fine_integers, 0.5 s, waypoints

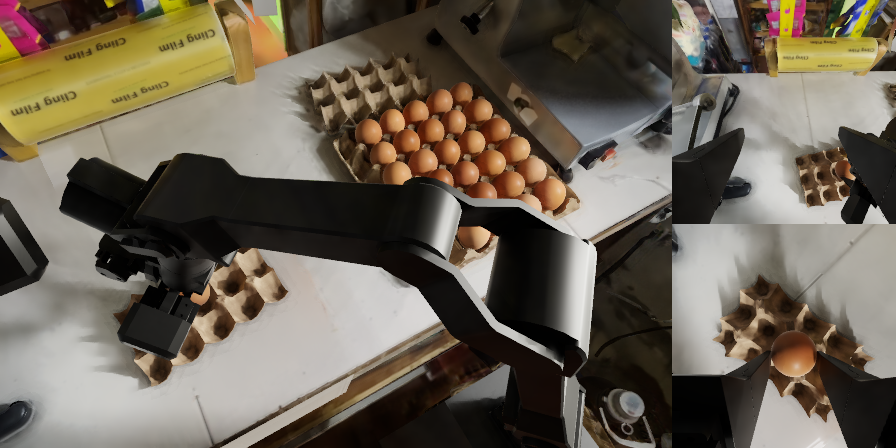R 331 73 92, 22 23 -95, 71 -71 -1, 41. L 351 219 290, 76 -3 -65, -3 -100 1, 86. Camera 70 5 611, 43 -23 -87, -47 -88 1
33142,7312,9246,-27546,-11422,-4405,4062,35140,21862,29020,28305,-295,13096,8600

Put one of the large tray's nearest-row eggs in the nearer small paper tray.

33199,7290,7020,-27606,-11454,-4415,3629,35141,21864,29023,28305,-296,13098,8600
